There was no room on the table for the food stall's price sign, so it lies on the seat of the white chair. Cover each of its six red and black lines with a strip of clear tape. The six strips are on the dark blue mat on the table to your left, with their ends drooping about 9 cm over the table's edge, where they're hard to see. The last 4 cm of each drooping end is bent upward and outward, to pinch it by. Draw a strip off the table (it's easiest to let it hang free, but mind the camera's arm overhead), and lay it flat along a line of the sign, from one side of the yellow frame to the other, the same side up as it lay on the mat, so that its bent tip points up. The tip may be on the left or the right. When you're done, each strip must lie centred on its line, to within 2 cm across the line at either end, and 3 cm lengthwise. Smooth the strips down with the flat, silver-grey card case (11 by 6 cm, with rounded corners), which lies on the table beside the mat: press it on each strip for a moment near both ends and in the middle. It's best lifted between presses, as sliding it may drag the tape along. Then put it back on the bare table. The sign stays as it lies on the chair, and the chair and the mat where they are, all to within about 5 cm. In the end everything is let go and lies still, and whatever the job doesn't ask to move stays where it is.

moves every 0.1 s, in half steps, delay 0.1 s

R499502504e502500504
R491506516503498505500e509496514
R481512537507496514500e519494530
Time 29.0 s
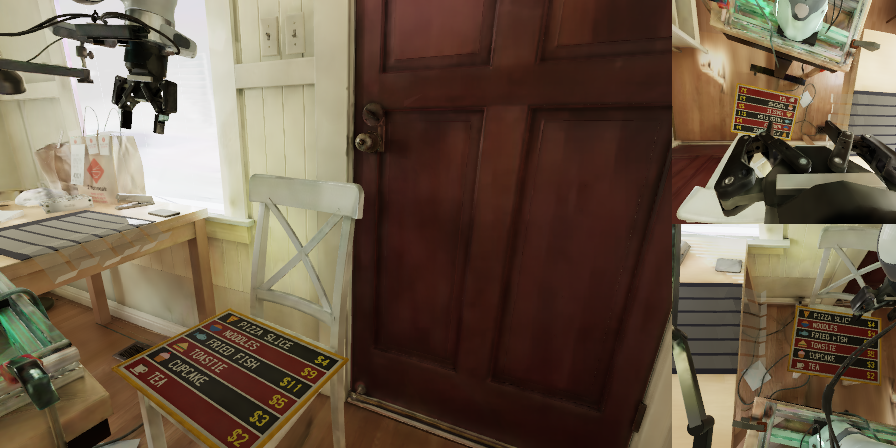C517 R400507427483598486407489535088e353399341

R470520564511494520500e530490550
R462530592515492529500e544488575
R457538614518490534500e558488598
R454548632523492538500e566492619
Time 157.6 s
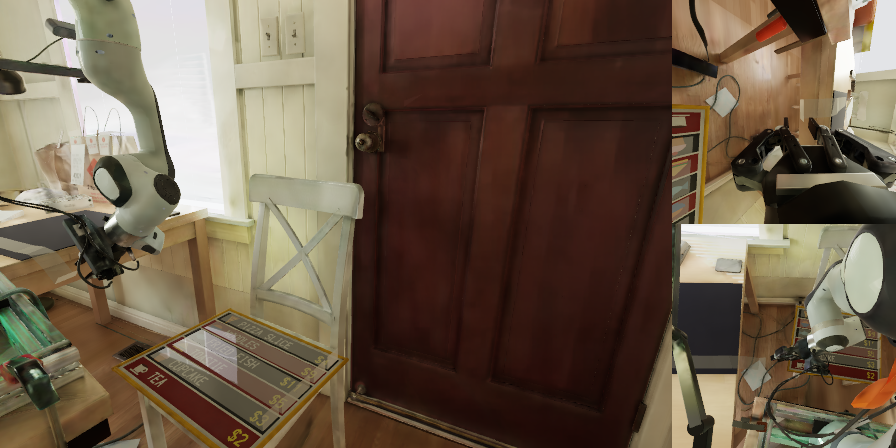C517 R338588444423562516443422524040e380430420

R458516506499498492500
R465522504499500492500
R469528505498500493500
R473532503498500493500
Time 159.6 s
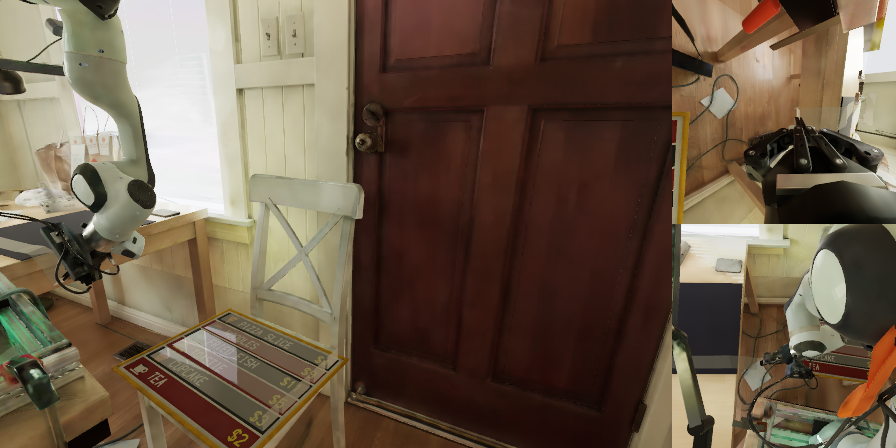C517 R326595445425565515439424524002e374435425

hold
R503496503
R502494501
R503494500
R503494500
R503494500
R503494500
R503494500
R503494500
R503494500
R501494498
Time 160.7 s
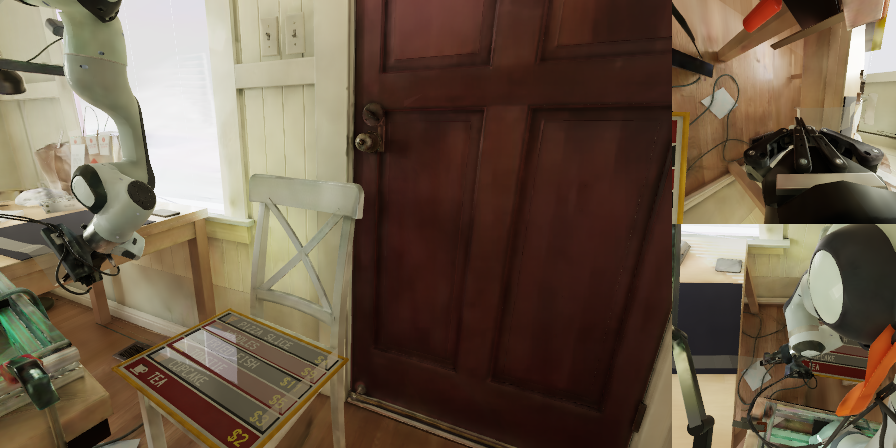C517 R327595446425565515439424524002e374436425

R500496497
R498496496
R498498496
hold
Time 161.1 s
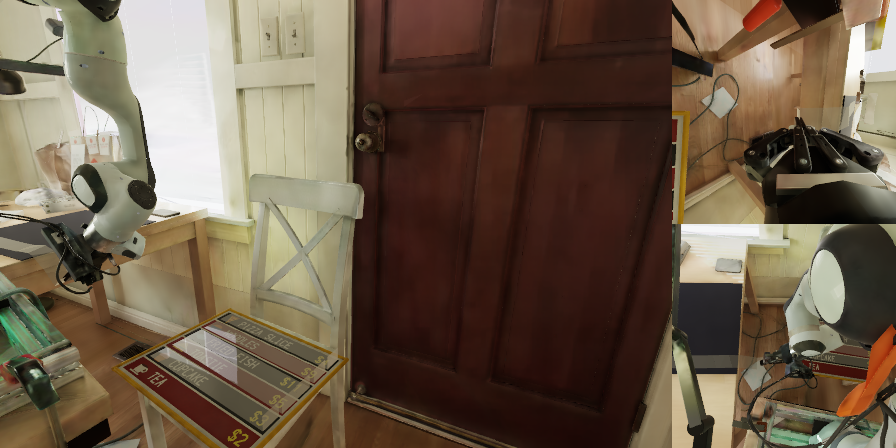C517 R327595446425565515439424524002e374435425

hold
R514472493
R527446487498500499498
R548406478497500497498
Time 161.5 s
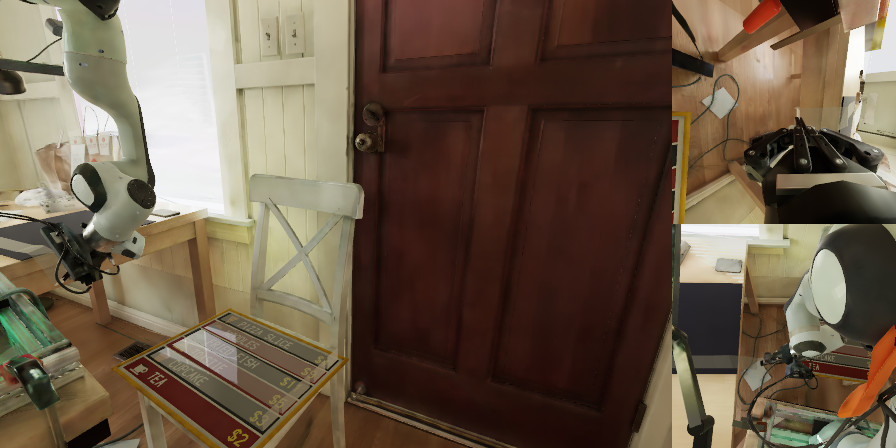C517 R328593445426565515439425525002e375432422

R562374472495500496498
R566350470495500493498
R562336469494502492498
R550328470494502492498
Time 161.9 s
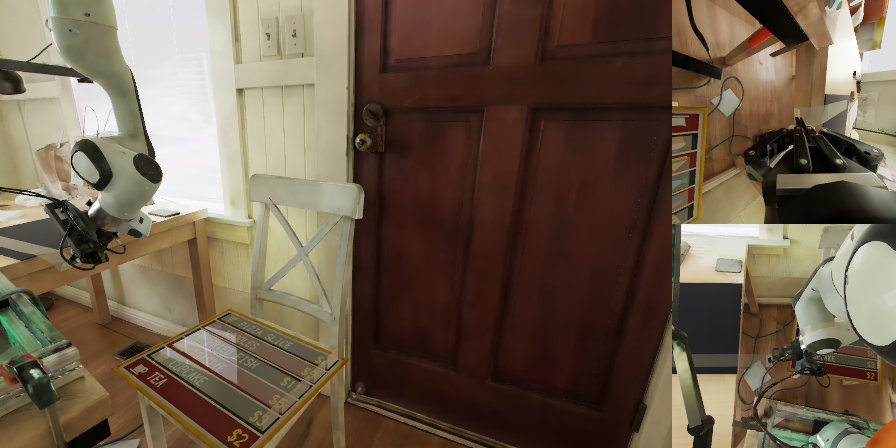C517 R338577442428568514436428527002e374418408

R540324469492500491498
R531322471494500489498
R524322473495500488498
R518322476495500488498
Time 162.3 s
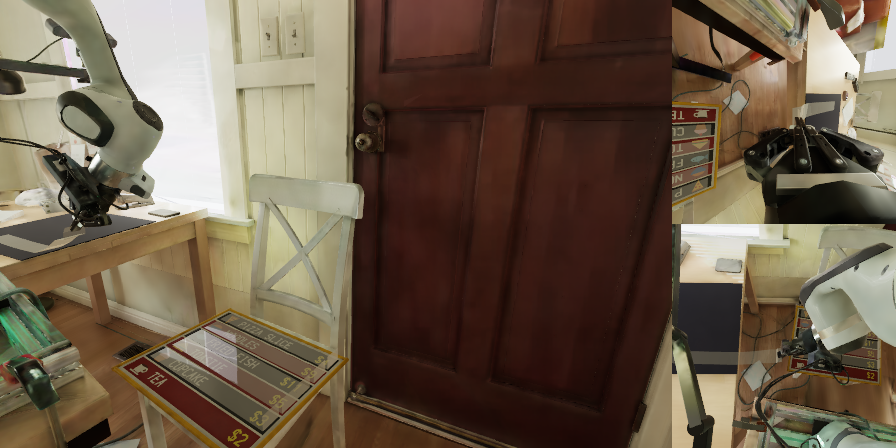C517 R345554440433573511432433530002e367403381

R515322476495500488498
R515322476495502485498
R518326476495502485498
R521328476493502483498
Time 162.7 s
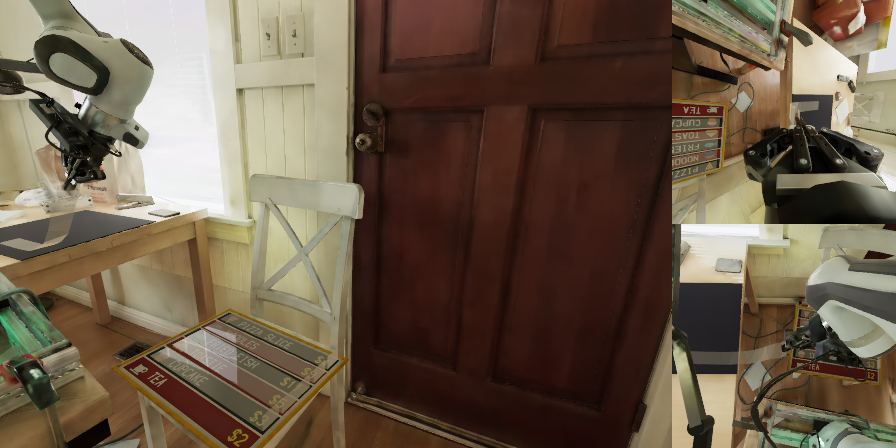C517 R347529438438578508428439532002e358398350

R521332476493500481498
R524334478493500481498
R524334484491500479498
R525346487490500481498
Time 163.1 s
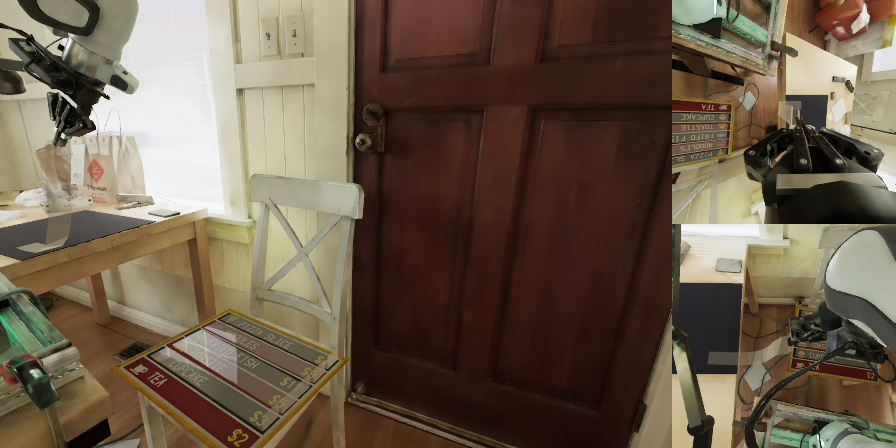C517 R350505435444583507423445534002e349404328

R525358490490500484498
R519404493492498488498
R517444496491498492498
R513476498491498495498
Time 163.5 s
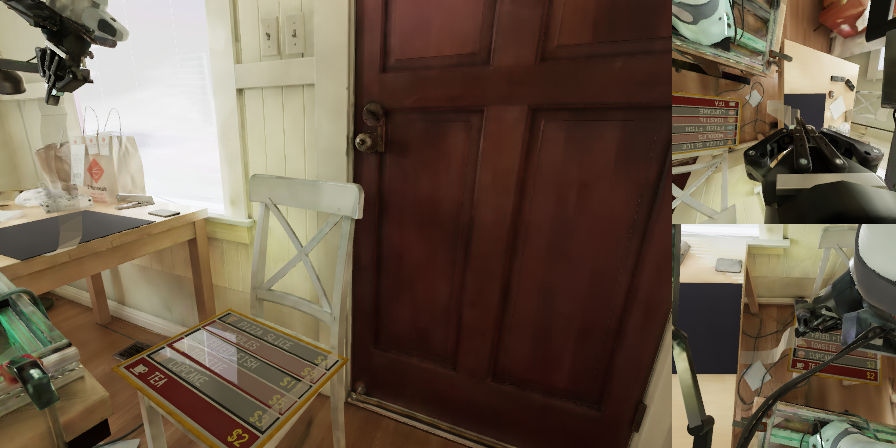C517 R351488434450586507420451535002e344408320

R510490498491498498498
R510492501491498498498
R510492501493496496498
R507492504494498498498
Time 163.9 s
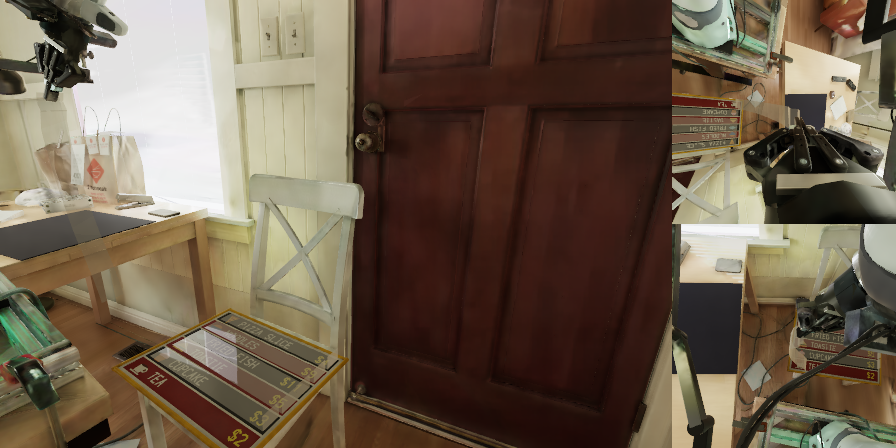C517 R352488433450587505420452536002e343408320

R506494505
R503496505
hold
hold
